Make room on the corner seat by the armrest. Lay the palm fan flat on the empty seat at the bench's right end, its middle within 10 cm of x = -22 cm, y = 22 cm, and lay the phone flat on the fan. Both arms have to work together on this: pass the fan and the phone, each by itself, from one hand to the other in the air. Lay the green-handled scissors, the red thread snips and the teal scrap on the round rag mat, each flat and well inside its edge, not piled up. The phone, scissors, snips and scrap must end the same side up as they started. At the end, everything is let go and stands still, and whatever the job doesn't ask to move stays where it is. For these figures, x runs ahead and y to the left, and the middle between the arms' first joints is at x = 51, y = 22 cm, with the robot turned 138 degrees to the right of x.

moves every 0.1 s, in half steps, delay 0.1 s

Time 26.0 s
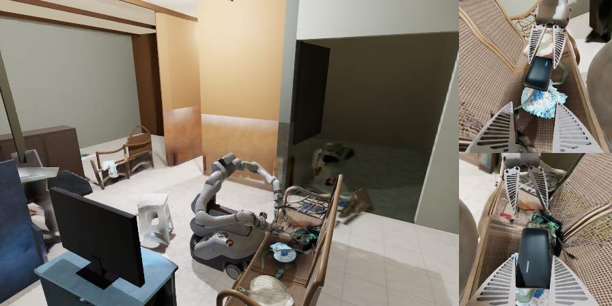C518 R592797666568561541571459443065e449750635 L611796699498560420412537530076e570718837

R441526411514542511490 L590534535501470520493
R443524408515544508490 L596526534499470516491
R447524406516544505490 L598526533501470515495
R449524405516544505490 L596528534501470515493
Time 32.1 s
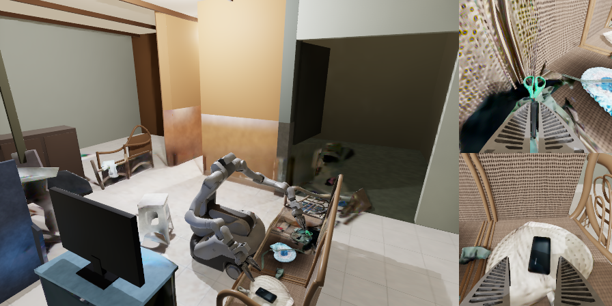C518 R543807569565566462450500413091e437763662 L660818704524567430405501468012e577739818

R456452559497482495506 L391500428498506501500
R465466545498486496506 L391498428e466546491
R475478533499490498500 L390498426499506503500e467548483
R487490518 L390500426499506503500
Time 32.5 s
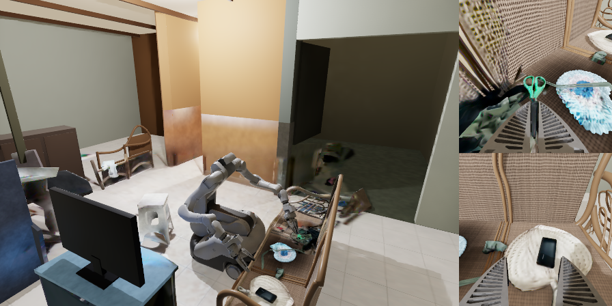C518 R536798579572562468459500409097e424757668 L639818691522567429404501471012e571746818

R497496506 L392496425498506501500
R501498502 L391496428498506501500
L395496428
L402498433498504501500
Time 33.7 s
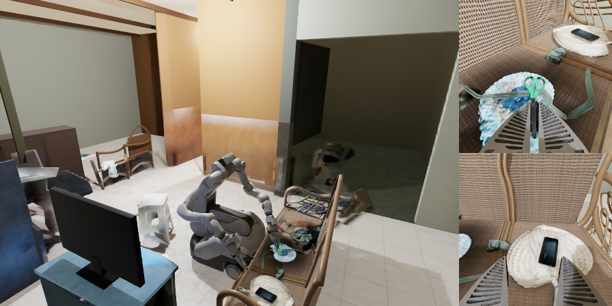C518 R535797580572562469461500408098e422756669 L597831663517567428403500477012e559762804

L500520496
L500508496500502500517
L500500496500502500517
L503496496499500498511
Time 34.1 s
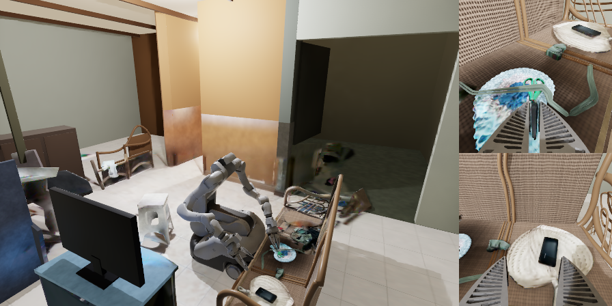C518 R535797580572562469461500408098e422756669 L596834663517567428403500477021e558763804

hold
hold
L500496496
L500496496
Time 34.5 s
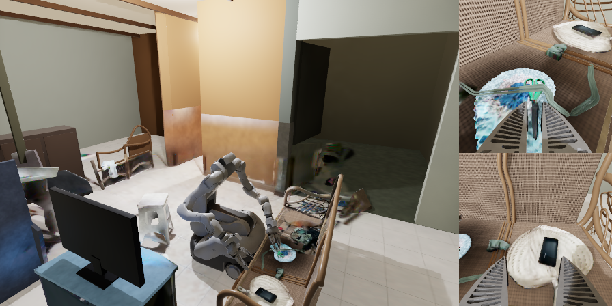C518 R535797580572562469461500408098e422756669 L597834663517567428403500477026e558762804

L501498497
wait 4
L500474504
L499448512
L518446536501500502512
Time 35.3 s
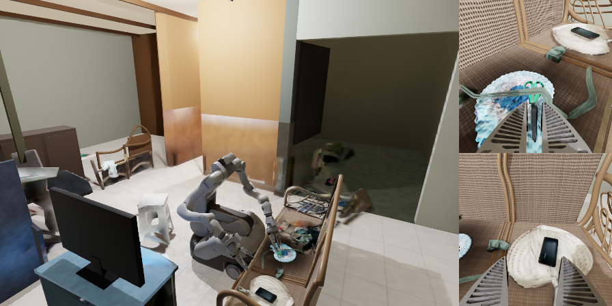C518 R535797580572562469461500408098e422756669 L597830663517567427403500477026e559762805

L533460555501502502512
L553476576503502501524
L565488590503500501520
L574490595500500500528
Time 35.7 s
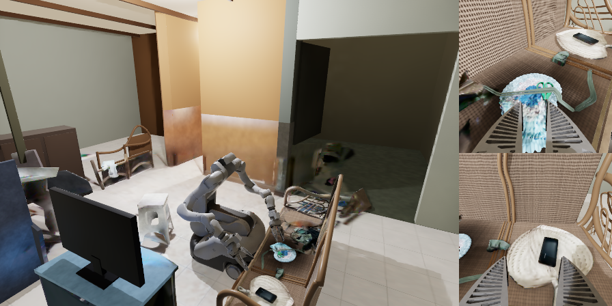C518 R535797580572562469461500408098e422756669 L606822674516567427402500478050e561756813

L571492594500502500520
L573496597503502501525
L575496596503502501517
L576498596502500499520
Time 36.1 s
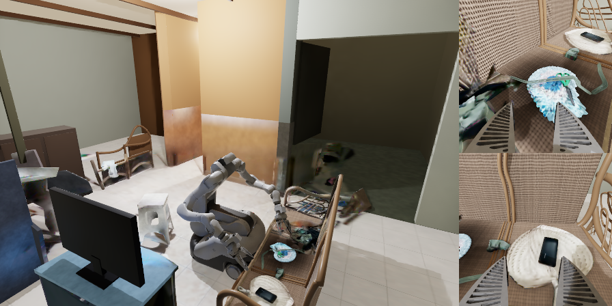C518 R535797580572562469461500408098e422756669 L621819692516566427402500479083e564747825

L576502596500500500513e500464531
L575508596501502502514
L577510597503500501509
L584506596502500499510
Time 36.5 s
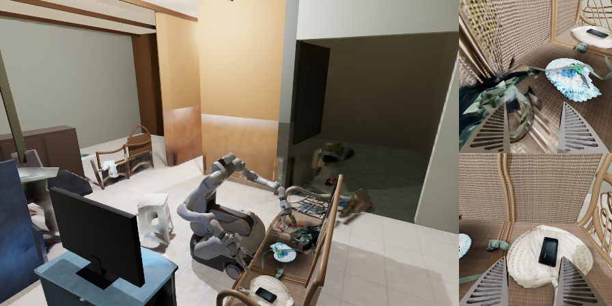C518 R535797580572562469461500408098e422756669 L636819711514567427402499480103e565739831

L584506594501500497506
L583508590501500497505
L578510586
L563506564
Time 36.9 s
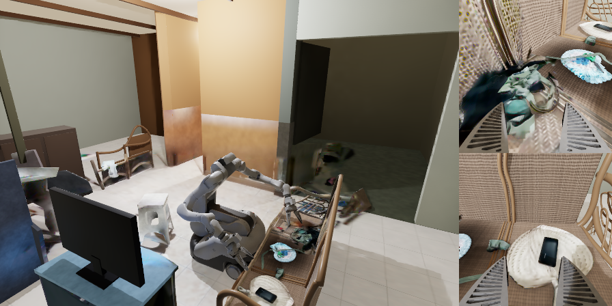C518 R535797580572562469461500408098e422756669 L651822730514567427402499481111e569734831

L548500545
L524498521
L509498504
hold
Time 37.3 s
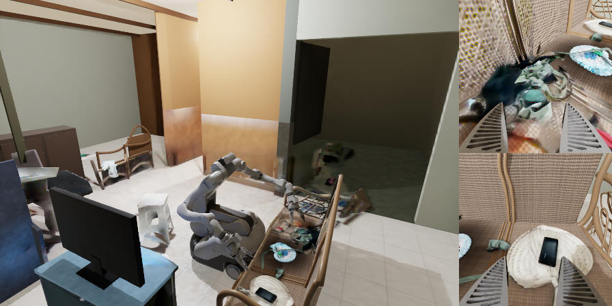C518 R535797580572562469461500408098e422756669 L659822737515567427402500480112e572733828

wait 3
L504520487
L509542473500498500500
L512542467498496501495
L512540467498496501495
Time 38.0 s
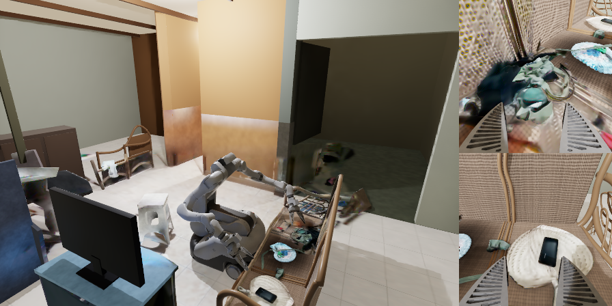C518 R535797580572562469461500408098e422756669 L659828735515567428402500480111e573735825

L510532477497498499495
L508524485
L506524490
L505524493
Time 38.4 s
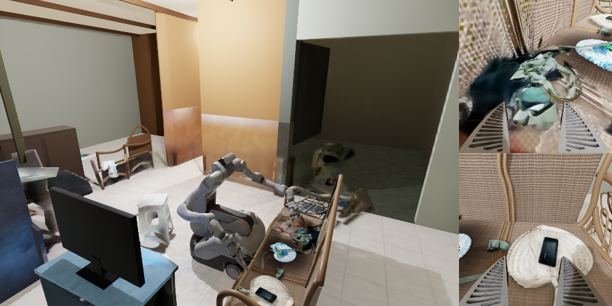C518 R535797580572562469461500408098e422756669 L660835731515567427402499479105e575739820

L504514495
L504502498
L502498499500498500495
L502500499502498499495
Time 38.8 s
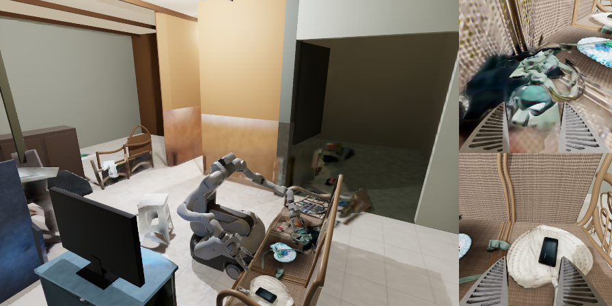C518 R535797580572562469461500408098e422756669 L661838730516566427402500479103e576740818

L499502503500498500493
L500502504501498502493
L501500502500500500493
L500498500500500500493
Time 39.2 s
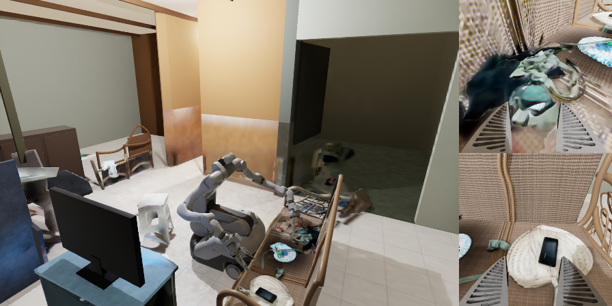C518 R535797580572562469461500408098e422756669 L661838730516567427402500478092e576740818

L502498499500500500493
L500500500500500500493
L500500500500500500493
L500500500500500500493
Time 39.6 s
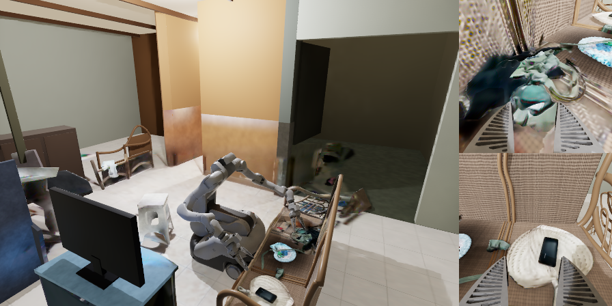C518 R535797580572562469461500408098e422756669 L661838730516567427402500478082e576740818

L500500500500500500493
L500500500500500500493
L500500500500500500495
L500500500500500500507
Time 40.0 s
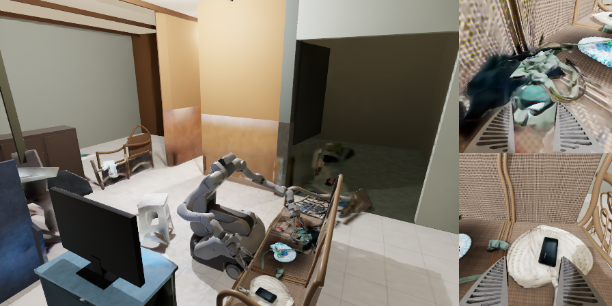C518 R535797580572562469461500408098e422756669 L661838730516567427402500478081e576740818

hold
hold
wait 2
L497472495
L493444490
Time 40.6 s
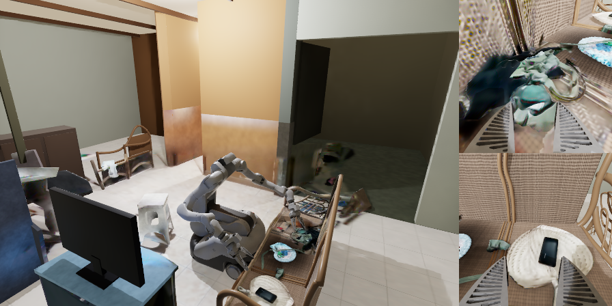C518 R535797580572562469461500408098e422756669 L661837730516567427402500478081e576739819

L484430481500502500500
L475430473
L464444451503506501500
L453458434503508501500
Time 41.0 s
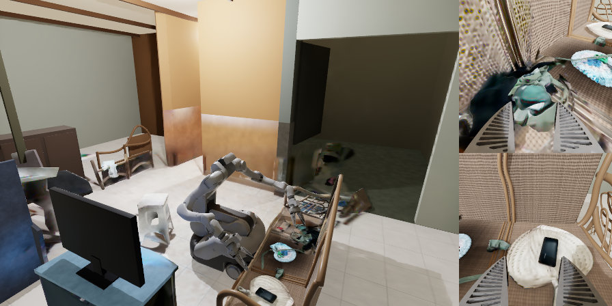C518 R535797580572562469461500408098e422756669 L658823724515566427402500480081e574737824

L442476415500508500500
L433490402500510500500
L428500395500510500500
L435494392499510498500
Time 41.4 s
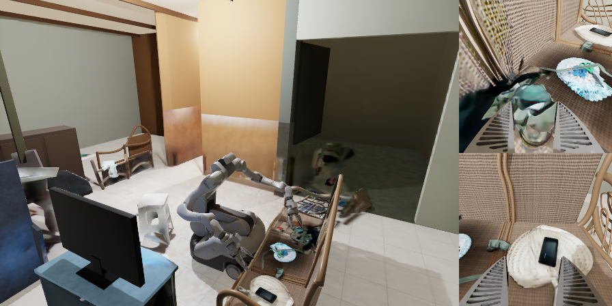C518 R535797580572562469461500408098e422756669 L646819707510567427401499486081e574739822

L435494392500510500500
L436492394500510500500
L438490393499510498500e505536444
L439490390497510499500e504536437
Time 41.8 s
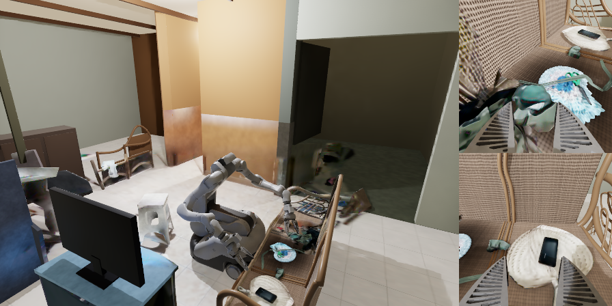C518 R535797580572562469461500408098e422756669 L632819686505568426400500492081e575744813

L437496395498508501500
L447500406499508498500
L460512426499506498500
L470524441497504499500
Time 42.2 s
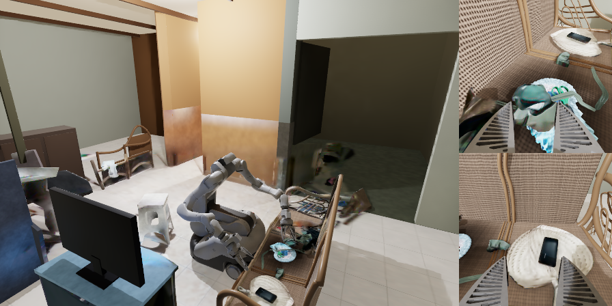C518 R535797580572562469461500408098e422756669 L620820667501567426400499499081e576749802

L483542464
L490554476
L495550487
L494540492
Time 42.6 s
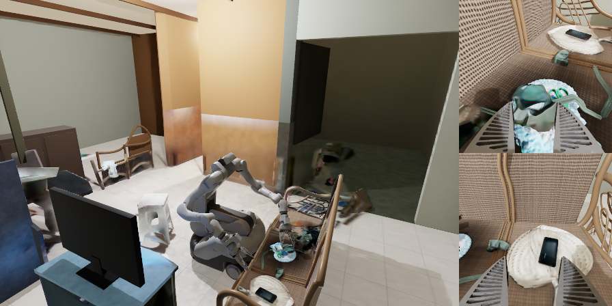C518 R535797580572562469461500408098e422756669 L616829661500567425400500500081e575752796

L498530496
L499526498
L499514498500502500518
L499506498502502499518
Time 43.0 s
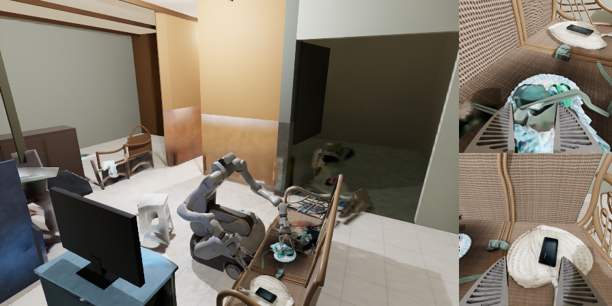C518 R535797580572562469461500408098e422756669 L616834660500567425400499500084e575753794

L501500497501500497511
hold
hold
hold
